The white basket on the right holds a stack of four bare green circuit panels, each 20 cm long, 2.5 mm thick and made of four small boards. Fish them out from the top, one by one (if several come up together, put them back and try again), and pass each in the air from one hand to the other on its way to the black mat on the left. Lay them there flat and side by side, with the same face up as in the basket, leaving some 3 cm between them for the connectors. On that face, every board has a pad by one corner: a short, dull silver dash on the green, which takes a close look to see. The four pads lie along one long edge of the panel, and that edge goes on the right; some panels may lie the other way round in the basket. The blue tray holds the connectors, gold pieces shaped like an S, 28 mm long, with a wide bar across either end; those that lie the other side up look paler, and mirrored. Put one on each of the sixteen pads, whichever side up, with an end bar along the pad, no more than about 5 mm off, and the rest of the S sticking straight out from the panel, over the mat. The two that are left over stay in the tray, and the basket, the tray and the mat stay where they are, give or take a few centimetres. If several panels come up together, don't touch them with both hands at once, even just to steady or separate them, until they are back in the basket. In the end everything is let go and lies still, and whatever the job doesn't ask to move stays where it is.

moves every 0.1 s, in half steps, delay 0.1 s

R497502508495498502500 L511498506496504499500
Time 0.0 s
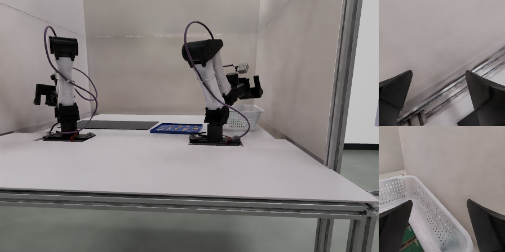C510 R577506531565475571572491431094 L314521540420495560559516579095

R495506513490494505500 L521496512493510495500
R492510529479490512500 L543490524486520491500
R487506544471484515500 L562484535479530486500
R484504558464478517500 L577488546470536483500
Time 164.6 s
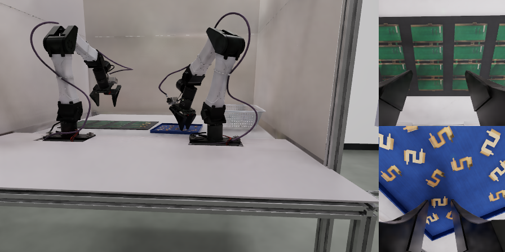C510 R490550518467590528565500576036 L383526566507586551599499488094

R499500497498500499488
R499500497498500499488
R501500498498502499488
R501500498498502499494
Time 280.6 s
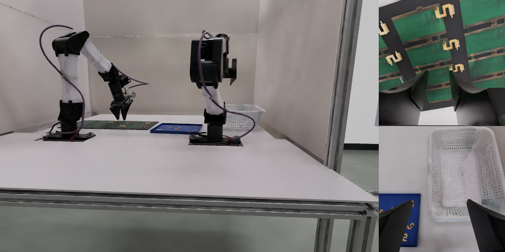C510 R536495529515541590599500484094 L407545559517590541593499463039

L592458480510522497500
L592460480508522494500
L593464478506522496500
L592470475505520498500
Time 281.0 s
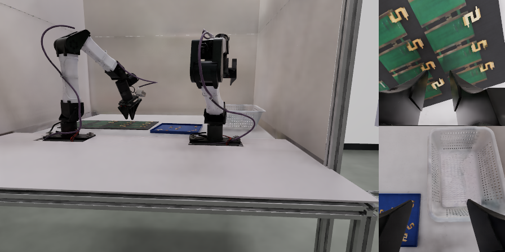C510 R536495529515541590599500484094 L420543552524589538585499448039

L592476473504520499500
L593482471503522499500
L590482473503520499500
L592480475503520499500
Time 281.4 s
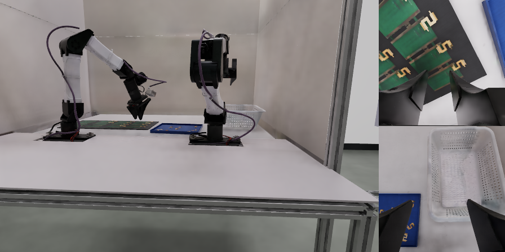C510 R536495529515541590599500484094 L433542546529590532576498435039

L595478472503522497500
L595478470503522497500
L594480469503522497500
L594482469503524499500
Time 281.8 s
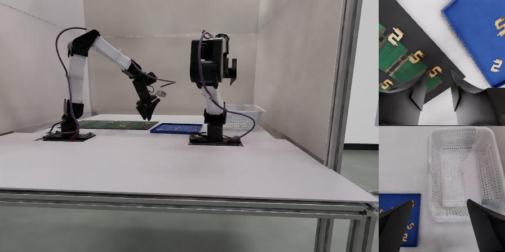C510 R536495529515541590599500484094 L446542540533590527567498425039

L594484468503524499500
L596484464503526499500
L596486462503528499500
L597486460503530499500
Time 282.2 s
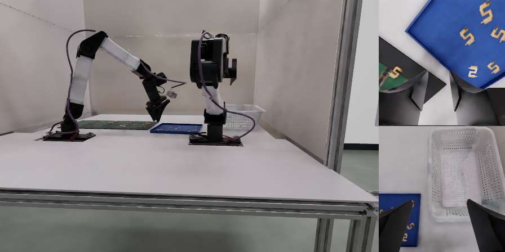C510 R536495529515541590599500484094 L459543535535591522556499417039

L595488459503530499500
L588492461501528498500
L576494465501524498500
L565494472501520498500
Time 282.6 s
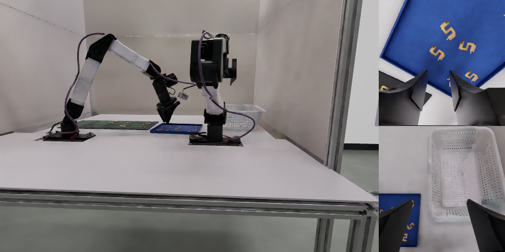C510 R536495529515541590599500484094 L472544529537592517544499410039

L555492477501518498500
L550490479501514496500
L540486484501512496500
L537486485501510496500
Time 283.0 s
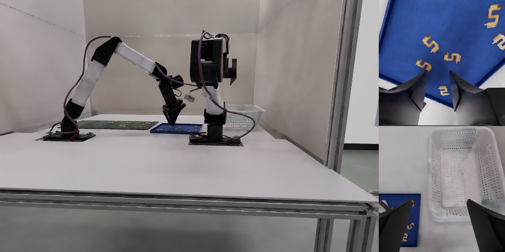C510 R536495529515541590599500484094 L478546526537592514537499407039

L534486487501510496500
L536486487502508494500
L534488487501508496500
L534486487501508496500
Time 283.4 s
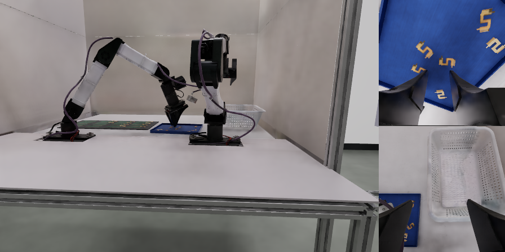C510 R536495529515541590599500484094 L481547524536592512534499406039

L534484489502508494500
L527484490502506494500
L522482493502504494500
L521482495500504494500
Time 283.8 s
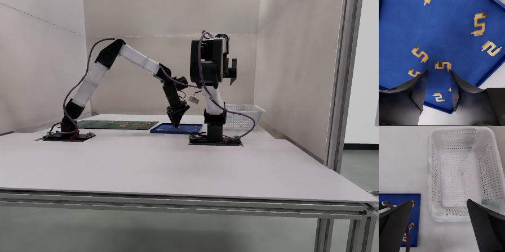C510 R536495529515541590599500484094 L483548523536592511531499405039

L521482495500504494500
L521482495502504494500
L520480497502502494500
L518482498
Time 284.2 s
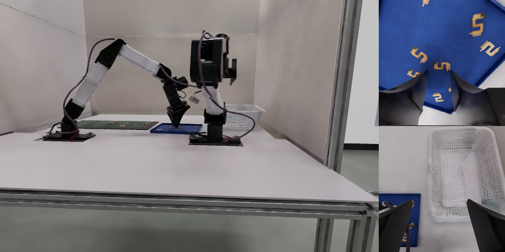C510 R536495529515541590599500484094 L483547523537592511531499405039

L511488498
L503496499
hold
hold
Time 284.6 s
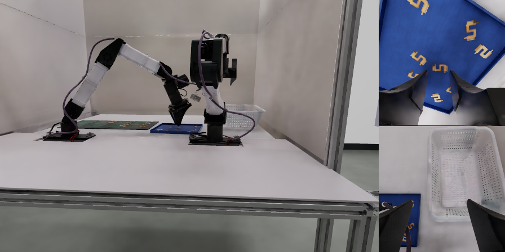C510 R536495529515541590599500484094 L485545523539591511530499405039

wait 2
L500502500
L500506500
L500512500
L500518500
L500518500
L501524498
L499528497
L497528497
L494530498
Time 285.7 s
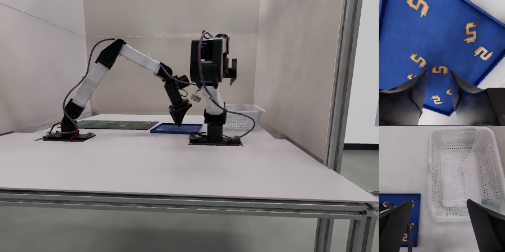C510 R536495529515541590599500484094 L486546523540591511530499404039

L492528497
L494526498
L492522497
L492520497
